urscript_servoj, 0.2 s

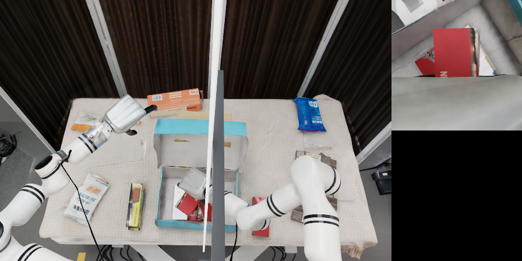R joints 84 -86 5 -110 -19 52 -67, 334 45 104, -18 13 -97, 57 82 0, 57, tips -20 83 129, -34 130 145, -31 76 88, -43 78 70, -59 76 60. L joints -24 -69 -60 -81 -26 -32 144, 500 203 310, 27 -41 -87, 58 -65 49, 86, tips 2 73 139, 15 144 149, 19 75 87, 34 77 76, 49 78 63. Camera -33 17 1200, 49 2 -87, 3 -100 -1
servoj([1.4714, -1.5090, 0.0865, -1.9140, -0.3240, 0.9116, -1.1716]) # right
rq_move(117) # right
set_thumb([-0.020, 0.083, 0.129]) # right
set_index([-0.034, 0.130, 0.145]) # right
set_middle([-0.031, 0.076, 0.088]) # right
set_ring([-0.043, 0.078, 0.070]) # right
set_little([-0.059, 0.076, 0.060]) # right
servoj([-0.4210, -1.2042, -1.0533, -1.4104, -0.4589, -0.5556, 2.5155]) # left
rq_move(43) # left
set_thumb([0.002, 0.073, 0.139]) # left
set_index([0.015, 0.144, 0.149]) # left
set_middle([0.019, 0.075, 0.087]) # left
set_ring([0.034, 0.077, 0.076]) # left
set_little([0.049, 0.078, 0.063]) # left

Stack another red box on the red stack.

servoj([1.3816, -1.3604, 0.0802, -2.0343, -0.4627, 0.8785, -1.1362]) # right
rq_move(178) # right
set_index([-0.034, 0.129, 0.145]) # right
rq_move(35) # left
set_thumb([0.002, 0.073, 0.138]) # left
